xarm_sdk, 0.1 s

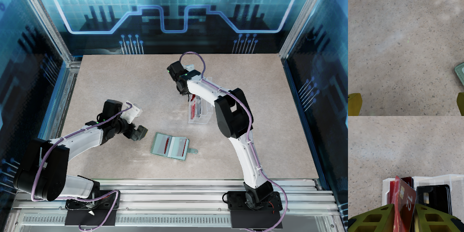R 504 -89 60, 56 -27 -78, -4 -95 30, 18. L 304 164 67, 51 -41 -76, -62 -79 1, 93. Camera -169 -12 933, 51 1 -86, 1 -100 -1
right.set_servo_cartesian([503.8, -89.3, 60.0, 159.1, -33.1, 9.2])
right.set_gripper_position(160)
left.set_servo_cartesian([304.0, 164.4, 66.6, 179.4, -40.7, -37.7])
left.set_gripper_position(848)

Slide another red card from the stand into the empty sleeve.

right.set_servo_cartesian([505.8, -84.1, 80.5, 171.6, -35.1, 3.1])
right.set_gripper_position(116)
left.set_servo_cartesian([304.1, 164.3, 66.4, 179.3, -40.7, -37.6])
left.set_gripper_position(850)
